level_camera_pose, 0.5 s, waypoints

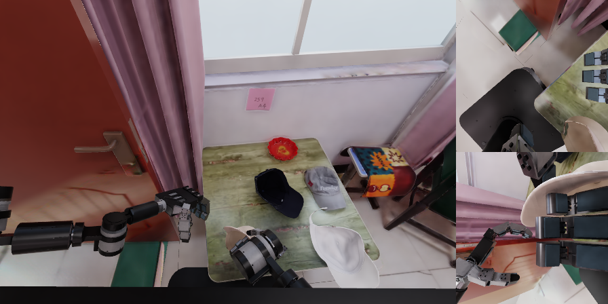R 61 816 305, -56 1 83, 51 -78 36, 0, tips -113 -76 121, -90 -85 107, -57 -91 105, -34 -107 98. L -156 823 325, -15 80 -58, -2 58 81, 114, tips -111 41 144, -161 173 124, -136 197 129, -110 216 121. Base. Camera 1077, 0 75 66, 100 0 0
R515704326444501583551422536000t500500500i500500500m500500500r500500500 L461706331485580442498558581114t500500500i500500500m500500500r500500500 B500500500

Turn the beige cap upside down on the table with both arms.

R515697328444501583551422536000m500499500 L461706331486580442498559581114
